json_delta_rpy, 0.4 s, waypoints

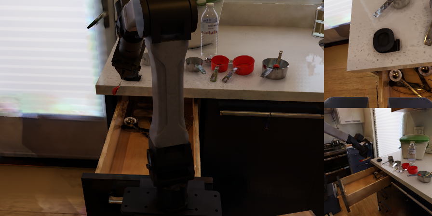R 403 158 82, 67 20 -72, -3 -95 -30, 0. Camera -543 -15 553, 85 5 -52, 6 -100 0

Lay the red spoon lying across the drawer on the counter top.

{"arm": {"position": {"x": 112.6, "y": 52.3, "z": 18.4}, "rotation": {"roll": 0.1, "pitch": 2.0, "yaw": 4.5}}}
